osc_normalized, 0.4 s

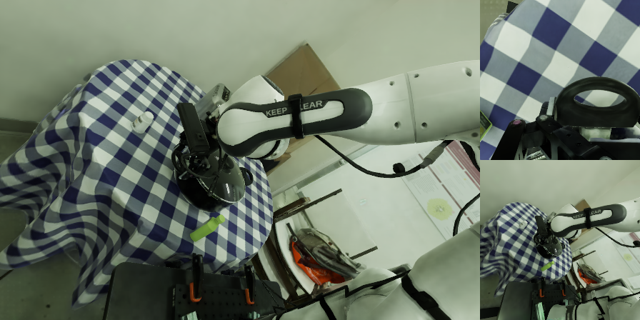R 438 188 87, 0 0 -100, 96 29 0, 81. Camera 5 494 516, 63 -63 -45, -15 -67 73

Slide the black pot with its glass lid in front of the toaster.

[0.057, 0.408, -0.008, -0.010, -0.007, -0.110, 0.07]
